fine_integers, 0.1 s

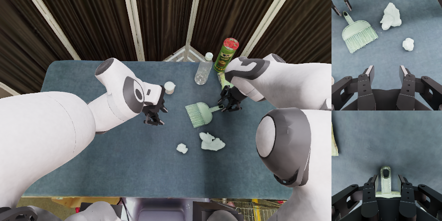R 537 -271 31, -15 33 -93, -93 -38 1, 36. L 416 22 150, -10 -50 -86, -98 19 0, 46. Camera 160 -1 851, 37 1 -93, 7 -100 1
53709,-27101,3106,-24164,16247,4588,3631,41593,2236,15012,17105,-20817,4620,4567

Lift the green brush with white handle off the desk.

54207,-27234,2540,-24212,16241,4286,2825,41593,2235,15012,17126,-20814,4610,4600
